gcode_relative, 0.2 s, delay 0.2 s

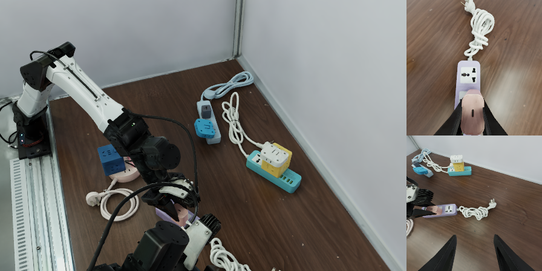R 305 -256 188, 68 32 -66, 42 -91 0, 61. L 317 -64 60, 30 -51 -80, -86 -51 1, 27. Camera 185 -572 896, 24 64 -73, 94 -35 0

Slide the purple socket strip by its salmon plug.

T1 G91 G1 X0.0 Y0.0 Z0.0 A0.0 B0.0 C0.0 S60.4
T2 G91 G1 X-1.4 Y-6.3 Z0.0 A0.2 B0.3 C0.0 S0.0
